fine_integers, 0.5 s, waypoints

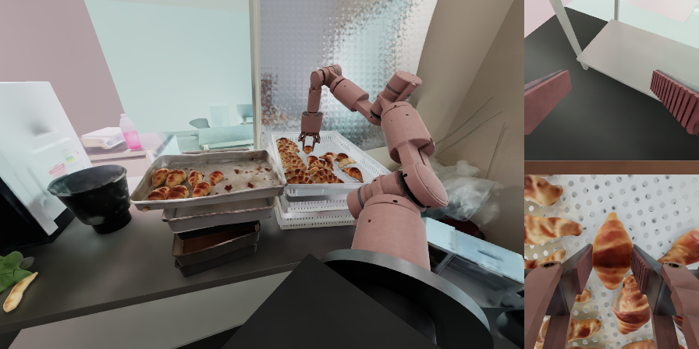R 485 -789 248, 17 -30 -94, -86 -50 0, 38. L 571 467 -172, 73 4 -68, 3 -100 -1, 81. Base. Head -44 29. Camera 37 -34 567, 63 -61 -49, -70 -72 0
48493,-78947,24756,25419,-14574,4509,3770,57088,46665,-17232,-28544,-396,-12453,8126,0,0,0,-7718,4991

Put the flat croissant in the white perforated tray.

48339,-79057,23035,25431,-14610,4417,5588,57086,46668,-17233,-28549,-382,-12463,8126,0,0,-5,-7691,4970
